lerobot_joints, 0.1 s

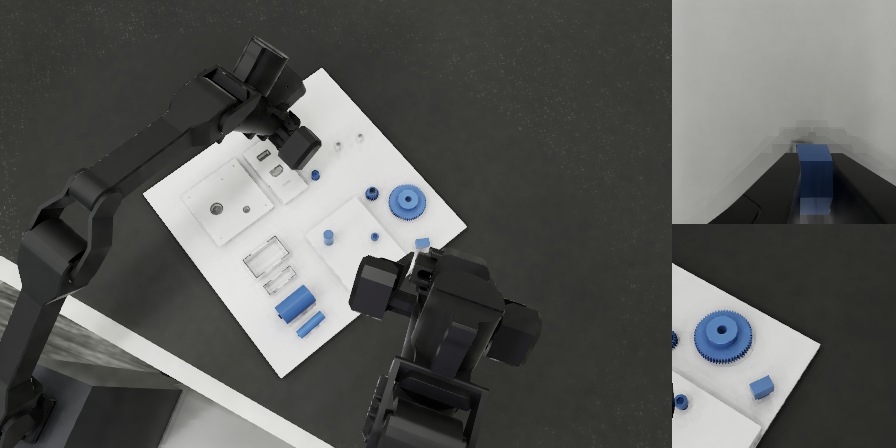R joints 0 70 73 -45 1 -1, 352 -250 272, 75 -1 -67, 1 -100 3, 86. L joints -18 145 127 -42 4 8, 573 51 33, 45 -22 -87, -45 -89 0, 7. Camera 185 -180 897, 27 11 -96, 34 -94 -1
{"right_j1.pos": 0.3, "right_j2.pos": 70.4, "right_j3.pos": 73.4, "right_j4.pos": -44.8, "right_j5.pos": 0.7, "right_j6.pos": -1.4, "right_grip.pos": 100, "left_j1.pos": -17.8, "left_j2.pos": 145.1, "left_j3.pos": 126.8, "left_j4.pos": -42.0, "left_j5.pos": 4.5, "left_j6.pos": 7.9, "left_grip.pos": 8}

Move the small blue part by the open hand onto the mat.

{"right_j1.pos": 0.3, "right_j2.pos": 70.4, "right_j3.pos": 73.4, "right_j4.pos": -44.8, "right_j5.pos": 0.7, "right_j6.pos": -1.4, "right_grip.pos": 100, "left_j1.pos": -17.8, "left_j2.pos": 144.7, "left_j3.pos": 129.3, "left_j4.pos": -44.9, "left_j5.pos": 4.5, "left_j6.pos": 8.0, "left_grip.pos": 0}
